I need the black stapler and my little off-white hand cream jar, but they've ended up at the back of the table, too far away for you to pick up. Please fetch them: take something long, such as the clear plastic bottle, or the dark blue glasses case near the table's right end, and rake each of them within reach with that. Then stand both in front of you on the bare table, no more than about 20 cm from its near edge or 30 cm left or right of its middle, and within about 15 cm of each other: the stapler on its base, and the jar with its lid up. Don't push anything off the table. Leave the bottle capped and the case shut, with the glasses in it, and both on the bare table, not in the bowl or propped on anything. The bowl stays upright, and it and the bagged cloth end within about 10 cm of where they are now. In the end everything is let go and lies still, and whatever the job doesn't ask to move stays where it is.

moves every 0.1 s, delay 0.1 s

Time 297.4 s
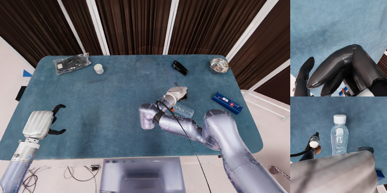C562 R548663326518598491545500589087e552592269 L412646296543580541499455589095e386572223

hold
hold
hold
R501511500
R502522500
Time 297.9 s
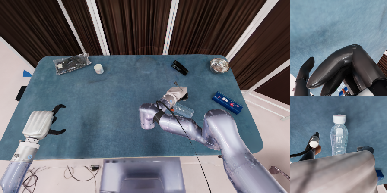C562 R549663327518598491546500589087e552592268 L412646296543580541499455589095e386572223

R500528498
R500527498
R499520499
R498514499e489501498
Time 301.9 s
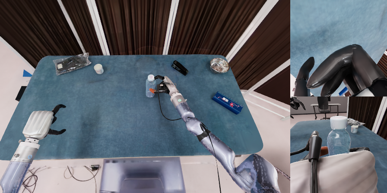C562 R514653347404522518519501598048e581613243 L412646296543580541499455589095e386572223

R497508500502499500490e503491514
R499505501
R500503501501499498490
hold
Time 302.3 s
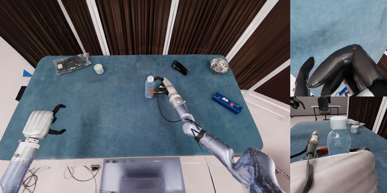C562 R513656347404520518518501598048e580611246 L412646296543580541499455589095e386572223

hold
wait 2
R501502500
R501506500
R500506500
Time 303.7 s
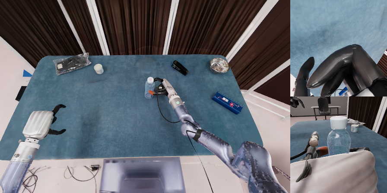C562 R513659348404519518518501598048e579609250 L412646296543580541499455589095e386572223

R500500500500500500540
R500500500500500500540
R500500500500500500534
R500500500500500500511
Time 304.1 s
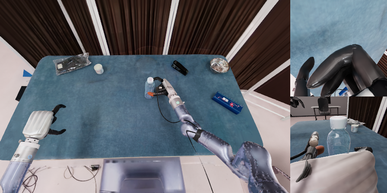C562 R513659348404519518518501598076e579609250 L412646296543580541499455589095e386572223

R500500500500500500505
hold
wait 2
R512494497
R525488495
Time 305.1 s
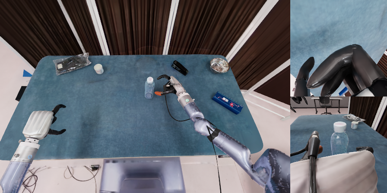C562 R523651346406530516516499599081e591603247 L412646296543580541499455589095e386572223

R493473501494499483500e514430550
R494476501493499480500
R495481502494499481500
R493485503495499482500
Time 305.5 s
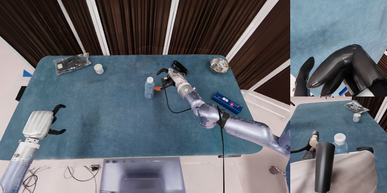C562 R521641346416553511514501599081e595580262 L412646296543580541499455589095e386572223

R492490502496499482496
R491492502496498482500
R491494501495498481495
R492494503496499482500
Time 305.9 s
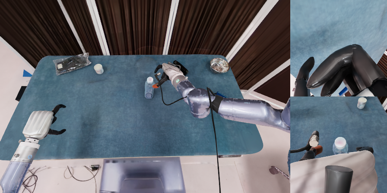C562 R518637347433574505511503599081e584563272 L412646296543580541499455589095e386572223

R491494502496499482495
R492495502496499482500
R491493502496499482495
R491495501495498482500
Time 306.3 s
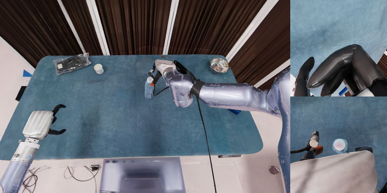C562 R516635348456590500510505599076e568553276 L412646296543580541499455589095e386572223

R488496499495498483494
R489496500496499483500
R492499499497500490500
R495501498
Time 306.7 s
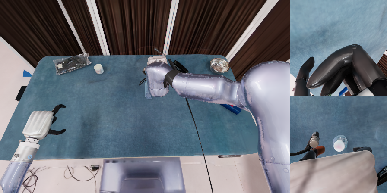C562 R512632348479598494509508599068e553550276 L412646296543580541499455589095e386572223

R501502499
hold
hold
R499509499
R499518500
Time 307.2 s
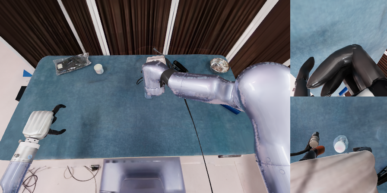C562 R512633348480598494509508599068e551550276 L412646296543580541499455589095e386572223

R499520499
R500517500
R500512500
R501510500
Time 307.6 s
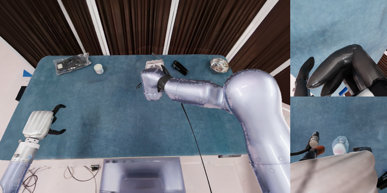C562 R511640348481598493509508599068e550555277 L412646296543580541499455589095e386572223

R501505500500500500460
R501502500500500500460
R500501500500500500460
R500501500500500500474
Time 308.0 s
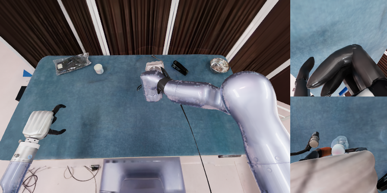C562 R512641348481598493509508599030e550556277 L412646296543580541499455589095e386572223

R500501500500500500474
R500500500500500500474
R504488502501500500490
R508476504502500500490
R519476512505502501490
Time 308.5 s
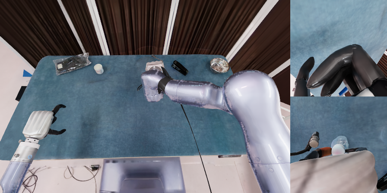C562 R512639348481598494509508599030e551555277 L412646296543580541499455589095e386572223

R527484515506503502490
R532490515507503501490
R531489516507503501490
R531490516507503501490
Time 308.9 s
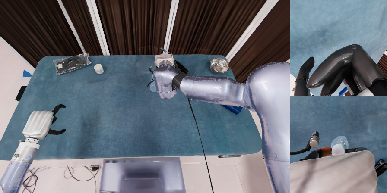C562 R522633354478597503513500599030e559551277 L412646296543580541499455589095e386572223

R532489517507503501490
R532490516507503501490
R531491516508503501490
R531493516508503501490
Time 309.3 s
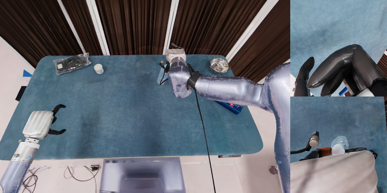C562 R534629360475596514517491598030e567551276 L412646296543580541499455589095e386572223

R531494516507503501490
R532495517507503501490
R533496517507503501490
R533498516507503500490
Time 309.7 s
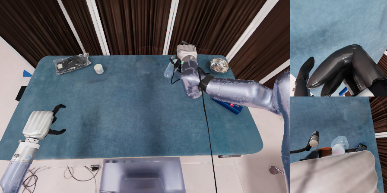C562 R546628367473593524522481596030e573554276 L412646296543580541499455589095e386572223

R532500516507503500490
R531503515507503501490
R530505515507502501490
R531505515507502501490
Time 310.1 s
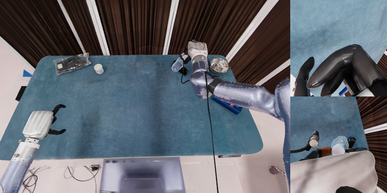C562 R558628374473590535527472592030e578559275 L412646296543580541499455589095e386572223

R530506515507503501490
R518505508504502500490
R514505507503501500490
R515503510504501501490
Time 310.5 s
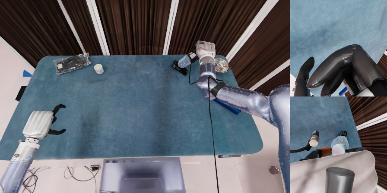C562 R568629380472586543531465589030e581566274 L412646296543580541499455589095e386572223

R520504509504502500490
R510503505
R507503504501500500490
R508501505502501501490
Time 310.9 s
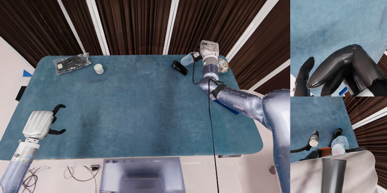C562 R574631383473584547532462587030e581570273 L412646296543580541499455589095e386572223

R510502504
R507502503502500500490
R506501503
R507502503502501500490
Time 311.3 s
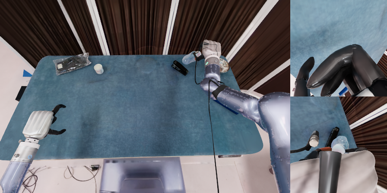C562 R577631385472582550533460585030e580573273 L412646296543580541499455589095e386572223

R506501504
R505502503
R503500502
hold
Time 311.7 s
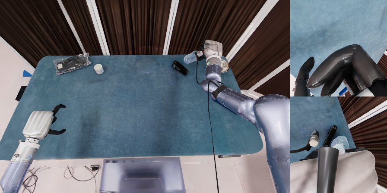C562 R579631386472581551534458584030e580575272 L412646296543580541499455589095e386572223

hold
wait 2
R500508500
R501515500
R500520499
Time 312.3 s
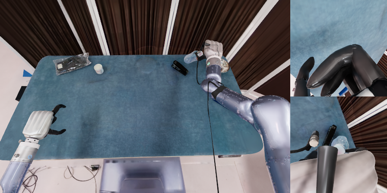C562 R580633386472581552535458584030e578577272 L412646296543580541499455589095e386572223

R500519499
R500519500500500499490
R500520500
R488513501497496498490
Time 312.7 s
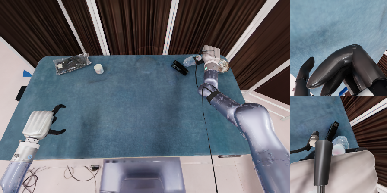C562 R581641386473581552535458584030e574584271 L412646296543580541499455589095e386572223

R478506502495493496490
R475497503496493496490
R476495501497494497490
R476495500496494498490
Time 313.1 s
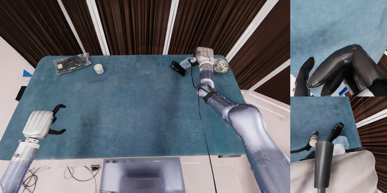C562 R573644386473585545526461588030e571585271 L412646296543580541499455589095e386572223

R478494500495494497490
R478493499495493497490
R477494496495493497490
R478495494494494496490
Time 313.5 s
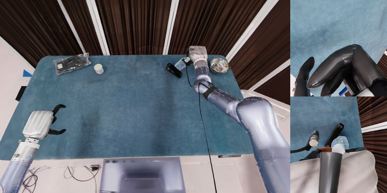C562 R564642385474589536516467593030e573578273 L412646296543580541499455589095e386572223

R481495494495495496490
R487495496497496498490
R490496496497497498490
R491497497497497497490
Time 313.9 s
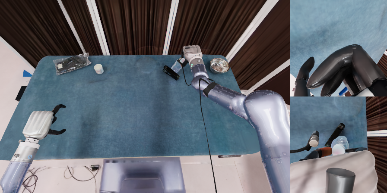C562 R558641382477593529508472596030e574572275 L412646296543580541499455589095e386572223

R489497497498497497490
R491498497498497497490
R492497498498497498490
R493497499499498498490
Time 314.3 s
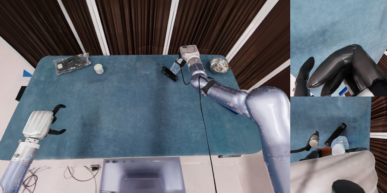C562 R555641381480595525503475597030e573570275 L412646296543580541499455589095e386572223

R498498501501499499490
R502499502502500500490
R504501501
hold
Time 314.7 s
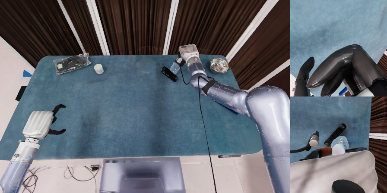C562 R554640381481595525501474597030e573569275 L412646296543580541499455589095e386572223

hold
hold
hold
R490499501501499500490
R481499502501497499490
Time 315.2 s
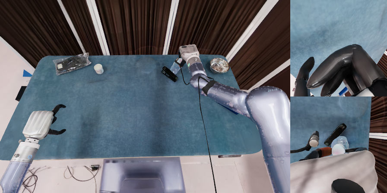C562 R554640381481595526501474597030e573569275 L412646296543580541499455589095e386572223

R475498499499496499490
R475499496498496500490
R479498493496496501490
R483497492495497500490
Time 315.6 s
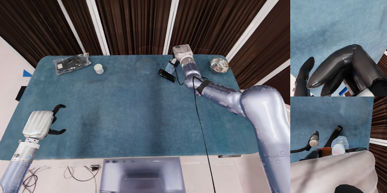C562 R545641380480595523497476597030e570568276 L412646296543580541499455589095e386572223

R487496490495498500490
R488497487494498500490
R492497485494498499490
R494496485494498499490
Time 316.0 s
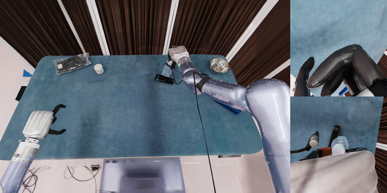C562 R540640374480597514493484598030e569562277 L412646296543580541499455589095e386572223

R496497483494499499490
R497497482494499500490
R499498489497500500490
R500498491
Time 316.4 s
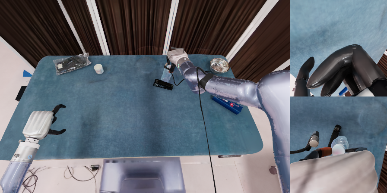C562 R538640368481598506491492599030e570556276 L412646296543580541499455589095e386572223

R499498489
R499498489500499500490
R501498492
R502498493
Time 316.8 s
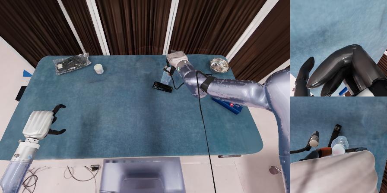C562 R538640363481598505491493599030e572554276 L412646296543580541499455589095e386572223

R501498495
R501498501
R502498506
R502499508
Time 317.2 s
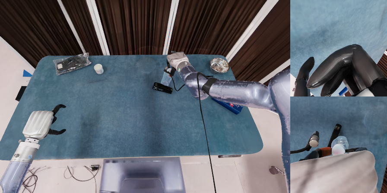C562 R538639362480598506491492599030e573553276 L412646296543580541499455589095e386572223

R499501504
hold
hold
hold
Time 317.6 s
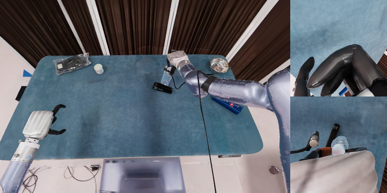C562 R538639364480598506491492599030e572553276 L412646296543580541499455589095e386572223

hold
R501485502
R502471504
R498464506503501500490
R493468503504501500490
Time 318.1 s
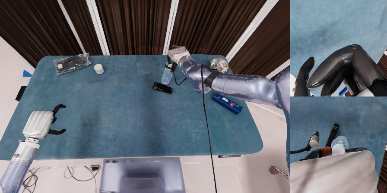C562 R538633365481598506491492599030e572549275 L412646296543580541499455589095e386572223

R480484495506501501490
R473494492509503501490
R466504488508502500490
R465504488507502500490
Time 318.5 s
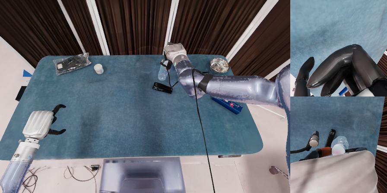C562 R530627362480597515494483598030e568547275 L412646296543580541499455589095e386572223

R467503489504502500490
R466504488502501500490
R466503489499501501490
R467504489495501500490
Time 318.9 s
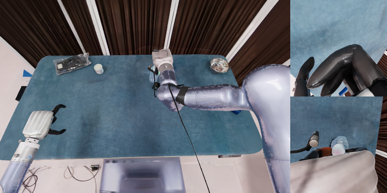C562 R517629357480596520496479598030e558552277 L412646296543580541499455589095e386572223

R466503489493501500490
R465504488493500501490
R464505487492499502490
R465505487492500501490
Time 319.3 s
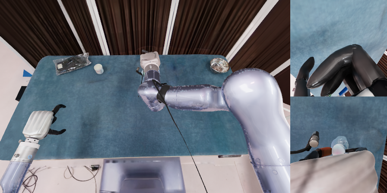C562 R504631353481598512496487599030e548552276 L412646296543580541499455589095e386572223

R464504487492500501490
R464505486492500501490
R465505487492500501490
R467505488492500501490
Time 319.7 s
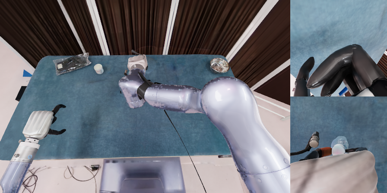C562 R491632348482598501496498600030e538554273 L412646296543580541499455589095e386572223

R477503491495500502490
R482505492496500502490
R484507494496500500490
R482508493496500501490
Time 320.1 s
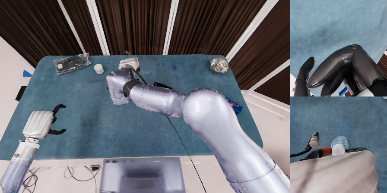C562 R483634344482598494496505600030e531557271 L412646296543580541499455589095e386572223

R486506494
R494507497
R498508499
R499508500
